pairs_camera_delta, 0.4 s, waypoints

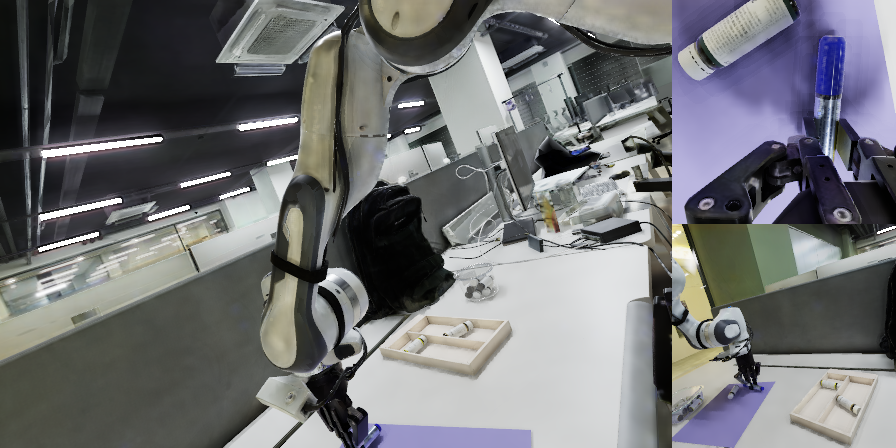R 34 396 582, 38 92 4, -58 21 79, 17. Camera 425, -39 -92 -5

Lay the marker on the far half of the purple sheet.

position x=-4 y=+7 z=+1 rotation rx=+0.6 ry=+0.7 rz=-0.2 grip=-17
